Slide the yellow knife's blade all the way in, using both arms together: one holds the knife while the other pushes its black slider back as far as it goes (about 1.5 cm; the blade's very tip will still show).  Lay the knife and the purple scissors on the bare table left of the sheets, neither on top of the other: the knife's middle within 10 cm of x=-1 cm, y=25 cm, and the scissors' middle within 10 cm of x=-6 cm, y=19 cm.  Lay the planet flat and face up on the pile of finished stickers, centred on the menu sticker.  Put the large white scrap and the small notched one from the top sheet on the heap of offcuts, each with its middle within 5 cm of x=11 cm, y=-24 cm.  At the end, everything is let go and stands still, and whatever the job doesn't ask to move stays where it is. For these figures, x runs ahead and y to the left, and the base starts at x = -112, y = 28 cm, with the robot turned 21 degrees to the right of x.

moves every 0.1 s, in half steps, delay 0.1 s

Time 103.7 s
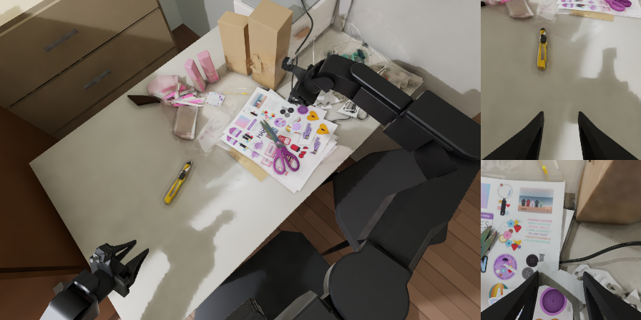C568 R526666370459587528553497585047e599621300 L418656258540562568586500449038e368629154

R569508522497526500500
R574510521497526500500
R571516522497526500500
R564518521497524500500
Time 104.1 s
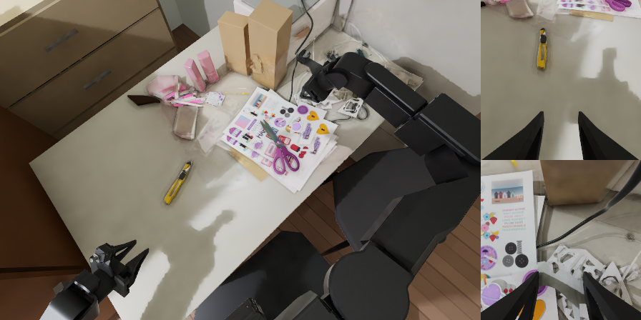C568 R536665373462586534565499576047e603621297 L418656258540562568586500449038e368629154

R558520516496522499500
R555518514497520498500
R541518509497512498500
R532524504497508498500
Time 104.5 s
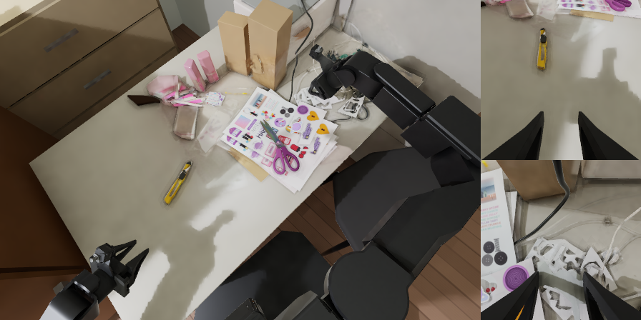C568 R542666376464585537572500569047e605620295 L418656258540562568586500449038e368629154

R529530505497506498500
R529534502495506496500
R530532503495506496500
R530530503496506495500
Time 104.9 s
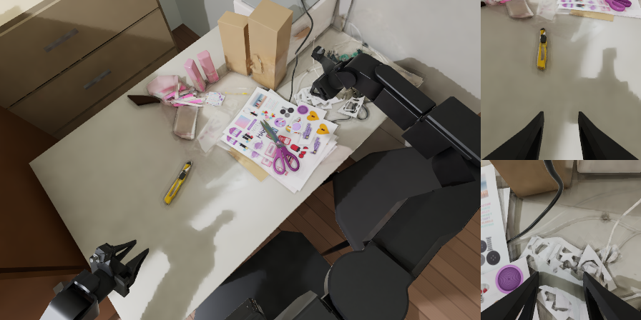C568 R542668376464585538572500569047e605620294 L418656258540562568586500449038e368629154

R529526505496506495500
R526524502495506496500
R523526503497506498500
R522524501498504496517
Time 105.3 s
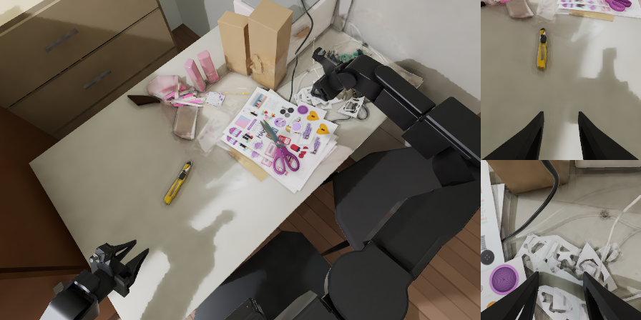C568 R543670376464585538573501569047e605620294 L418656258540562568586500449038e368629154

R523522500496504495517
R523516500495504496511
R523516500496504495500
R523516503498506496500
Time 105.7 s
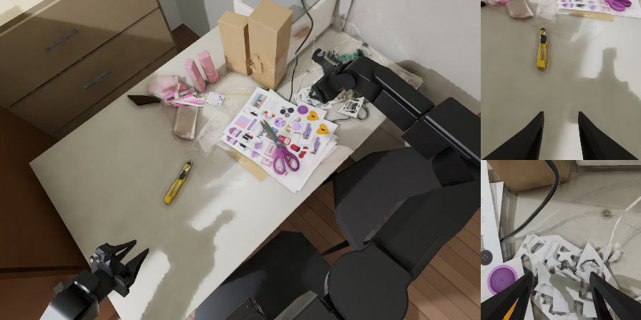C568 R544671376464586537573501569062e605620294 L418656258540562568586500449038e368629154

R517512500
R512506501
R504502501
hold
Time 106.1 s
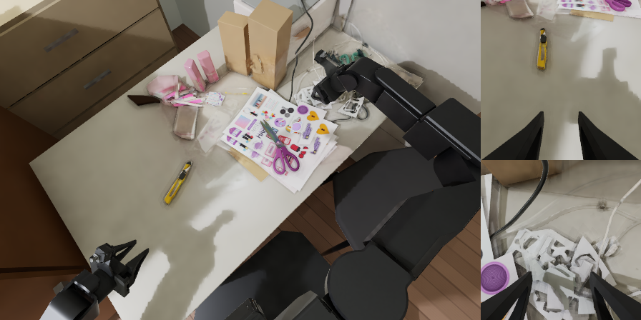C568 R546672376466586537574501567062e605620294 L418656258540562568586500449038e368629154

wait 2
R492472487500490500500
R485440474500482500500
R479436474503474502500
R467444475507464508500
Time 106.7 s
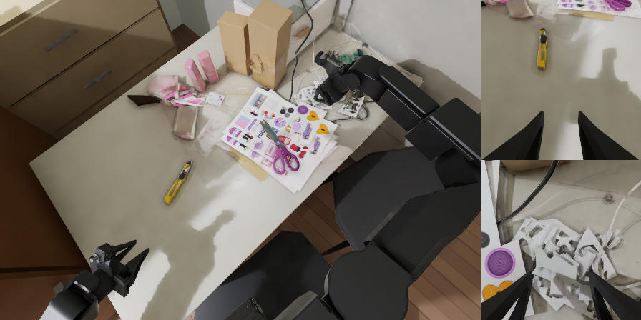C568 R545667372464588532566500575062e606620293 L418656258540562568586500449038e368629154

R470472470504464505483
R475476473503466502483
R478474473503466502491
R475476473504466505500
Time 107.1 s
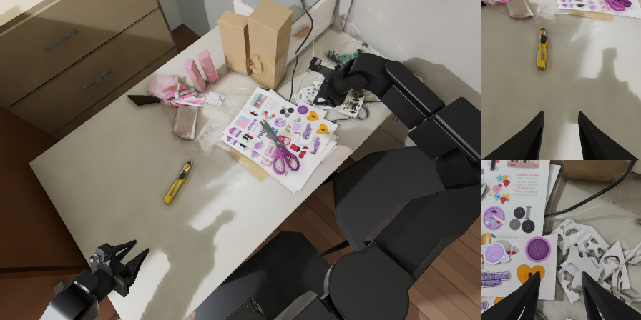C568 R541665364457588520542500591045e607620292 L418656258540562568586500449038e368629154

R469480471504466505500
R469484471504466505500
R464486468504464505500
R460488467502464504500
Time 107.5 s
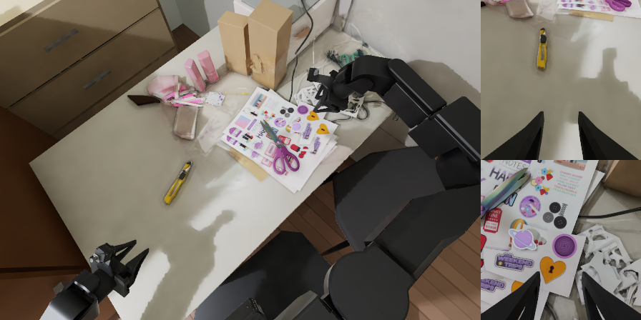C568 R538665356453588509518500598045e606620293 L418656258540562568586500449038e368629154

R457492465502462504500
R458496463503462502500
R461500465503462502500
R463504469502464504500
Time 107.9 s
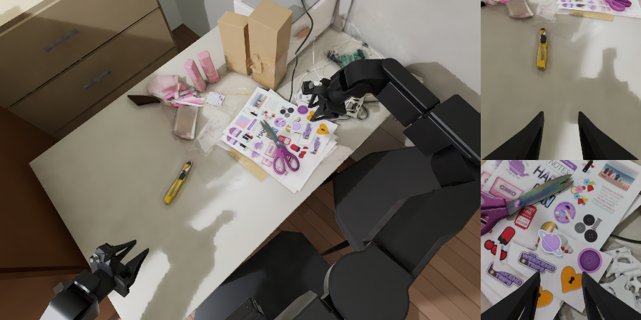C568 R534665348451587497492498600045e604620295 L418656258540562568586500449038e368629154

R468500483500478503500
R475506496502492501500
R477510497
R476512492
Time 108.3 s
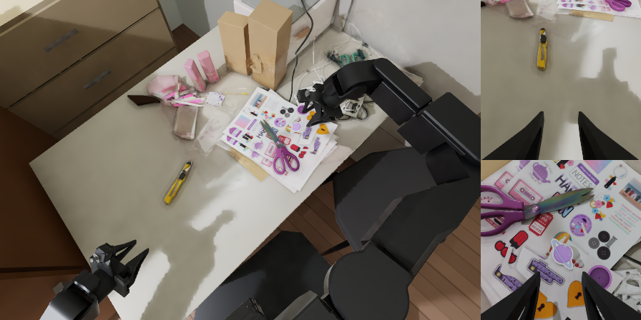C568 R531666347451587494484498599045e603621297 L418656258540562568586500449038e368629154

R474510491
R472508487499492502500
R472508487499494502500
R471508488500494503500
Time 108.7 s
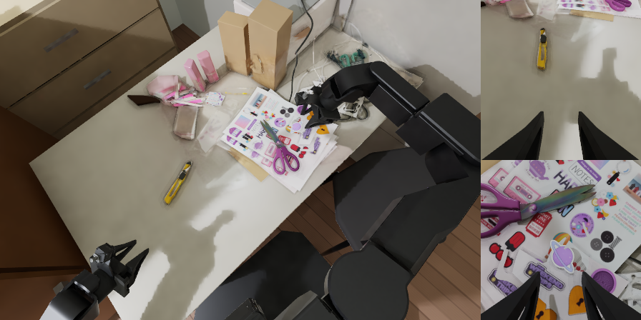C568 R529668346450587494485498599045e603621297 L418656258540562568586500449038e368629154

R477508487500492500500
R478502489500494500500
R479500491
R482500491500494503500
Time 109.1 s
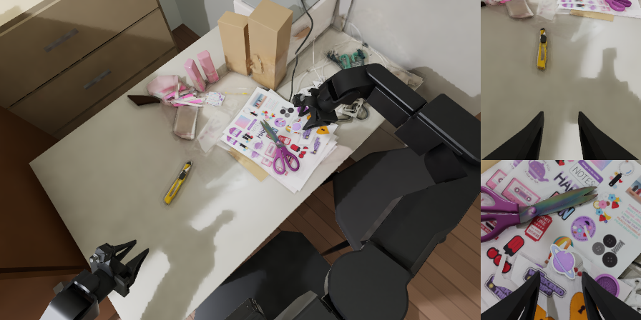C568 R528670346450587494485498599045e602621297 L418656258540562568586500449038e368629154

R483500492499494502500
R483498492
R482496494
R486498495
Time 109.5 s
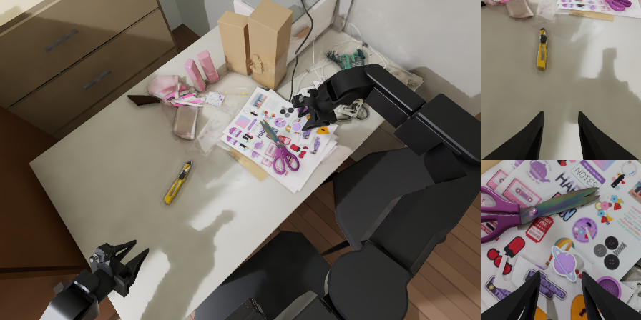C568 R527670345451587493483498599045e602621298 L418656258540562568586500449038e368629154

R494496495
R497498498
R497498498
hold
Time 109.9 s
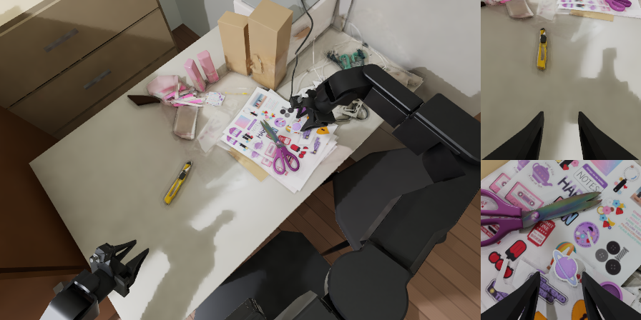C568 R526670345450587493482498598045e601622299 L418656258540562568586500449038e368629154

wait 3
R498508503
R495520506500496500500
R496528509
R499530514500500497500
R503524512
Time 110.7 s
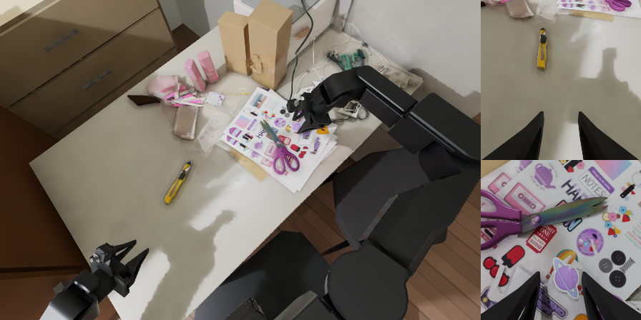C568 R524674345451586491478497597045e600622300 L418656258540562568586500449038e368629154

R500520510
R500516507
R501516506
R504514505
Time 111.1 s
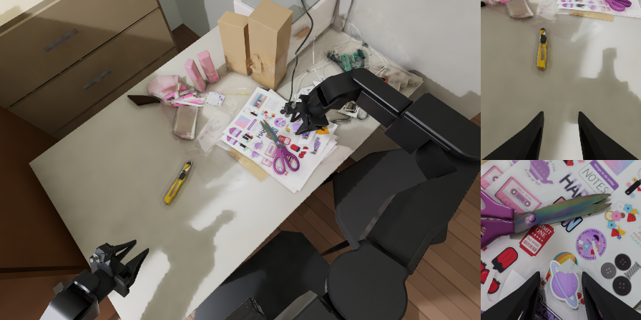C568 R523676345450586491478497598045e599623301 L418656258540562568586500449038e368629154

R505514504
R505512504
R505510504
R505510504500502497489
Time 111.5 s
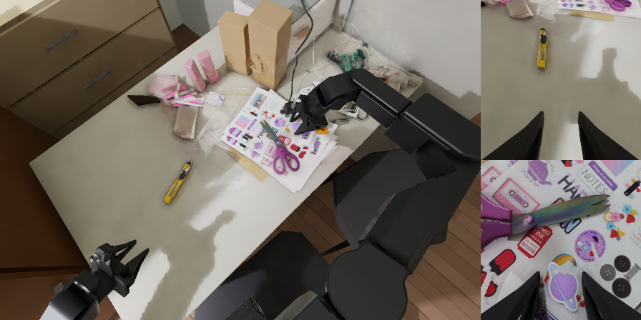C568 R522676345450586491478497598045e599623301 L418656258540562568586500449038e368629154

R506510502500502497489
R506510502500502497483
R506508502498502499489
R506508502498502499494
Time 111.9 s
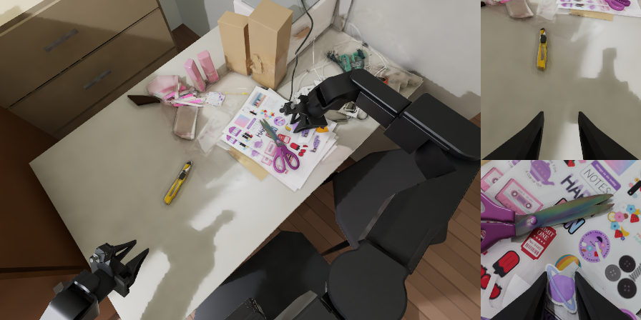C568 R522676345450586491478497598029e599623301 L418656258540562568586500449038e368629154

R506506502498502499495
R506506502500502497495
R506506502500502497505
R502506501
R497506500
R497500500
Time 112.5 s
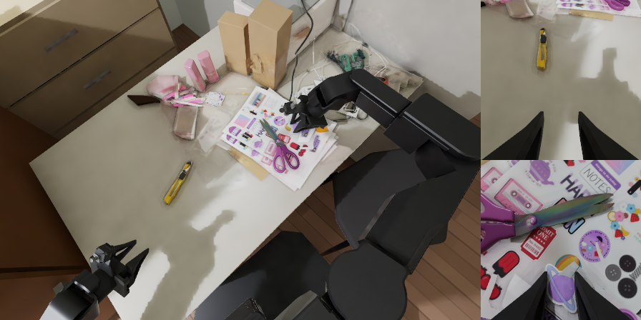C568 R522676346450586492479497598029e598623301 L418656258540562568586500449038e368629154

R497494500
R502488504
R507480508
R513474512
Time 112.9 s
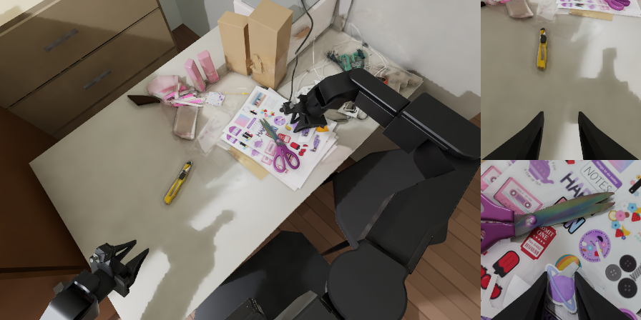C568 R523676346452587491479499598029e598623302 L418656258540562568586500449038e368629154

R515470514
R510454513501502506500
R510444510501502506500
R507458510504502505500
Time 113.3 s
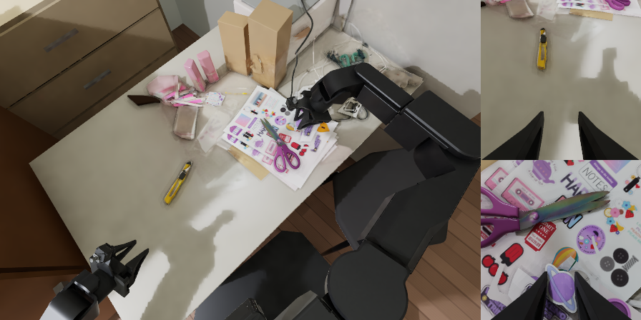C568 R525671347453588489478500598029e598622302 L418656258540562568586500449038e368629154

R502478507504502505500
R502488504
R502488501
R502488501
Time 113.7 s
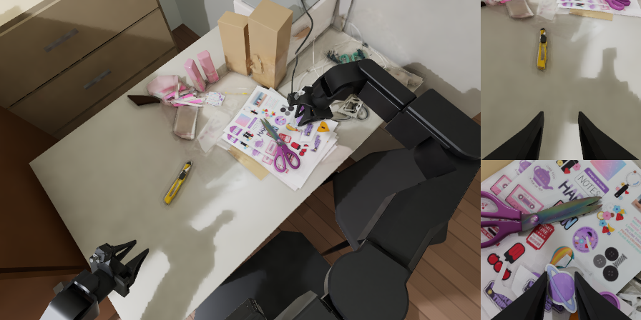C568 R525670347452587490478499598029e598622301 L418656258540562568586500449038e368629154

R502488501
R503488502
R504492501
R503496500
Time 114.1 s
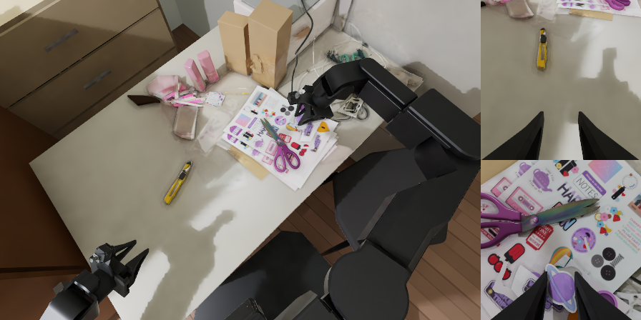C568 R525668348451587491479498598029e599622301 L418656258540562568586500449038e368629154

hold
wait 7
R472496511502514501500
R444492520500528503500
R428490513502526504500
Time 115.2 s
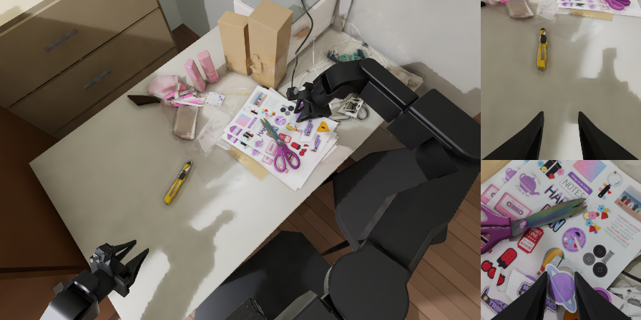C568 R523668352450586498494498600029e598622302 L418656258540562568586500449038e368629154

R417488510501526506500
R411490508501522506500
R411486508502522507500
R414486510504524505500
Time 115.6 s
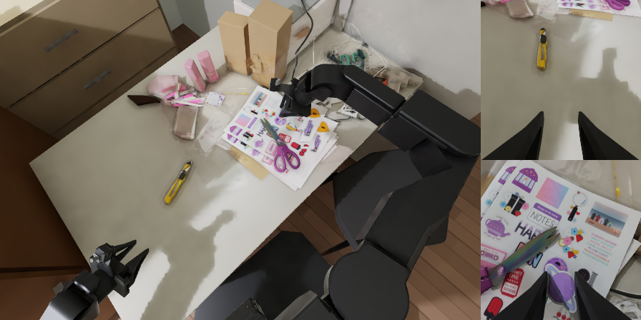C568 R509667357449585512520499598029e595622305 L418656258540562568586500449038e368629154

R414486508504524505500
R408488508504522505500
R407490507502522507500
R432490501501510506500e458520529
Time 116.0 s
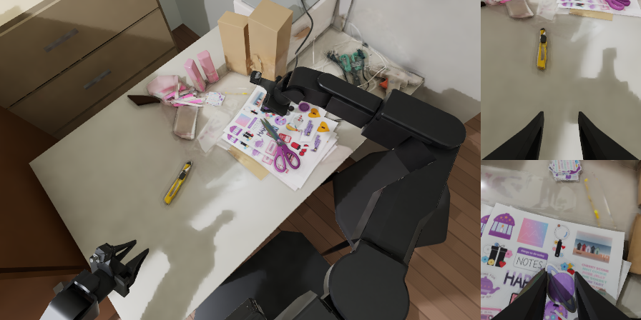C568 R496666362451583525543498590029e587624310 L418656258540562568586500449038e368629154

R434492500502510504500e457522527
R431502515499524504500
R431508498499510502500
R427508500500512503500
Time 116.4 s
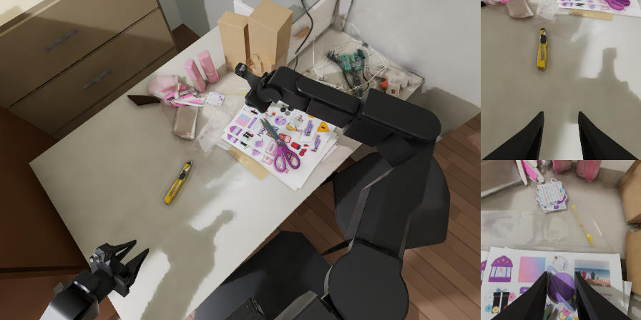C568 R484664365452582532554498584029e578627316 L418656258540562568586500449038e368629154

R429506514500524503500
R430506502499512502500
R435510503499512502500
R451510521499522502500
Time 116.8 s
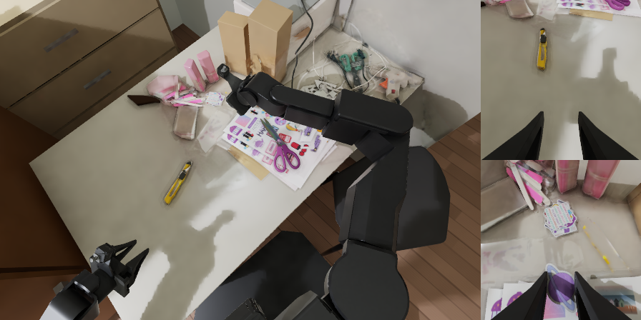C568 R474664367456580540567499574029e567629321 L418656258540562568586500449038e368629154

R448510516498518503500
R458506506499508502500e456518512
R471508508e468518509
R476512515499504502500
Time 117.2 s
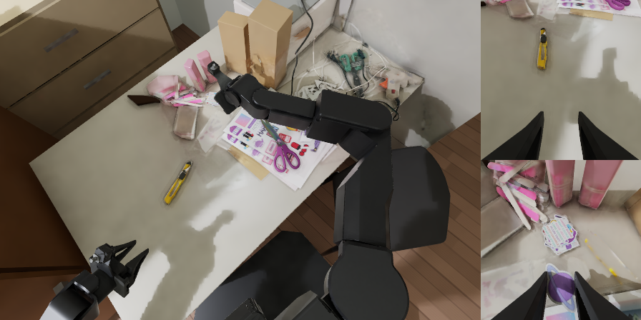C568 R467664370459580544573499569029e559630323 L418656258540562568586500449038e368629154

R476520515
R474516508
R480518507
R481518508
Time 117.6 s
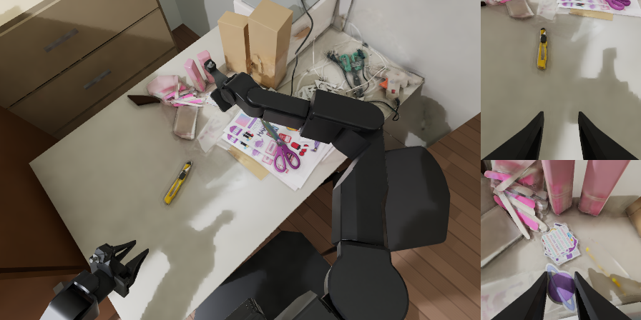C568 R465666373460580545574499568029e556631324 L418656258540562568586500449038e368629154

R481518508
R480516507497502500500
R482514504
R487512500
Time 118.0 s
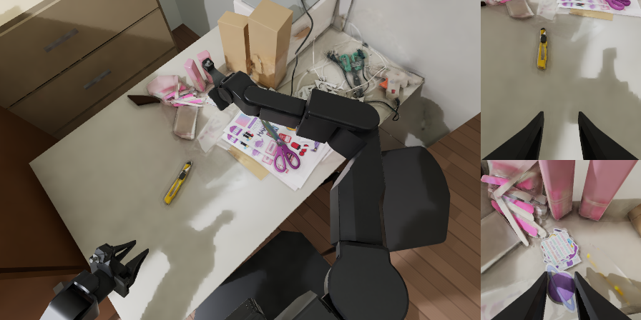C568 R463667374460580545574500567029e554631324 L418656258540562568586500449038e368629154

R491512498
R491512498
R491512498
R491510498
R492508497
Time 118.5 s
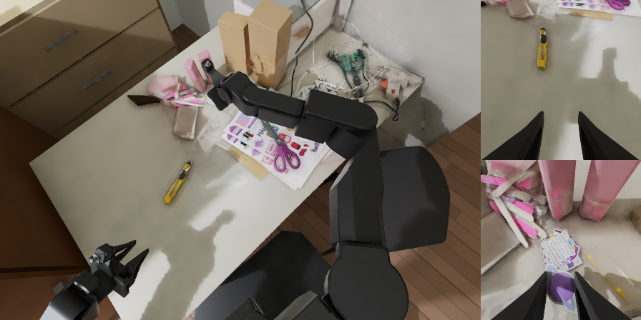C568 R462668374460580545574500567029e553632324 L418656258540562568586500449038e368629154

R494502498
hold
hold
hold
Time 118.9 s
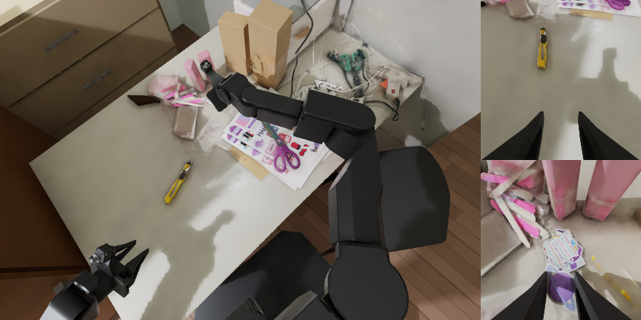C568 R462668374460580544574500567029e551632325 L418656258540562568586500449038e368629154

hold
R489508512
R478514526
R483514519
R488514519
R490512520
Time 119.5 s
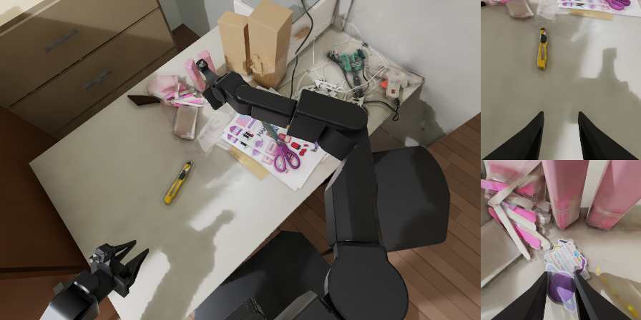C568 R458670378459580544574500567029e547633325 L418656258540562568586500449038e368629154

R487512520
R492508514
R497510510
R497512510
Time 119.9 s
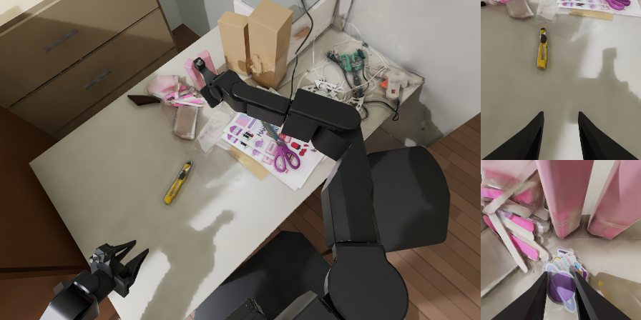C568 R456672381459580545574501567029e544634326 L418656258540562568586500449038e368629154

R496514509
R494516508
R495512506
R500512503
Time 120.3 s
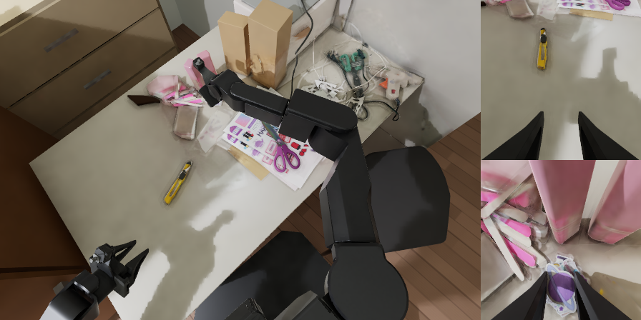C568 R454673382459580545574501567029e543634326 L418656258540562568586500449038e368629154

R502512501
R503510500
R503508500
R503504500501500498514
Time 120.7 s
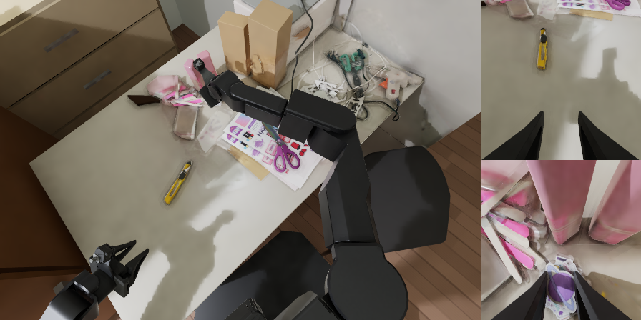C568 R454674382459580544574501567029e543635326 L418656258540562568586500449038e368629154

R503504500501500498513
R501506498500498500509
hold
hold
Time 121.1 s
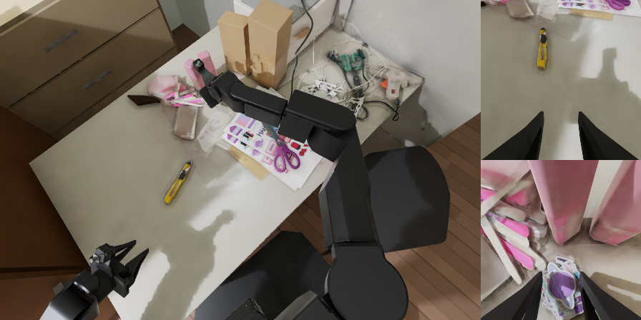C568 R454675382459580545574500567040e543635326 L418656258540562568586500449038e368629154

hold
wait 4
R510470490497504498500
R520442480492508497500
R530434467494508498500
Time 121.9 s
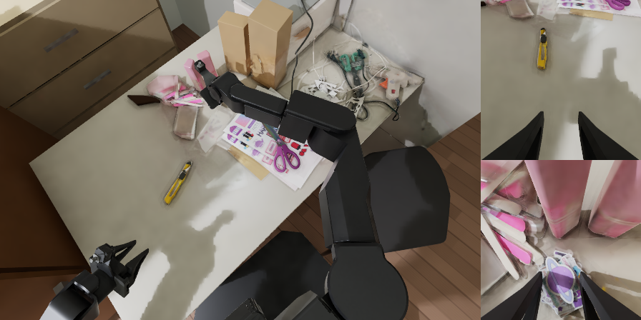C568 R456674380464583542576501564040e544634326 L418656258540562568586500449038e368629154

R543442460494510498500
R542470459492506497500
R540478455492504497509
R544482448490506497509
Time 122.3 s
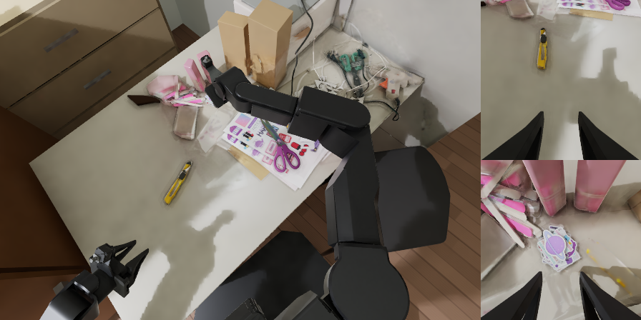C568 R465668372470587539582503558044e551630325 L418656258540562568586500449038e368629154

R550476448492508497505
R552476449492508497500
R548480444492506497500
R550482445492506497500
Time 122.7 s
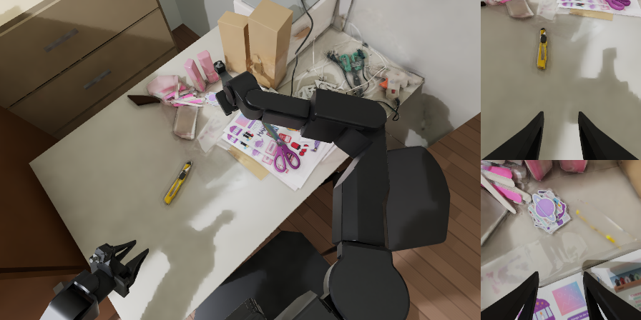C568 R476665362476591534586504550048e559627323 L418656258540562568586500449038e368629154

R551484446492506497500e544464486
R553486447492508497500e545458484
R555482451495508494500
R553490447492506494500
